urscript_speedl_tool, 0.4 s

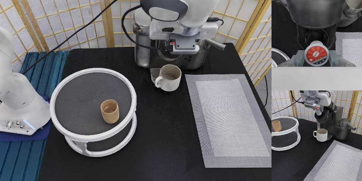R 143 468 539, -3 92 38, 100 2 3, 49. Camera 785, 0 81 58, 100 0 0

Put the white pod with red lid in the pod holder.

speedl(in_tool([0.002, 0.000, -0.001, -0.01, 0.00, -0.01]), a=5)
rq_move(89)
